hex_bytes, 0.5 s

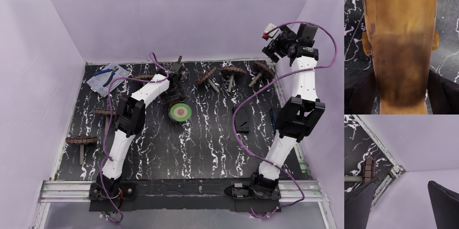R 442 671 751, -26 44 86, 55 -66 51, 76. L -18 917 617, 1 95 31, 95 -11 31, 65. Camera 951, -3 86 51, 100 3 0

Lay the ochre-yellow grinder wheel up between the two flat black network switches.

6096B088994159B9831DA800800800800800800B9F
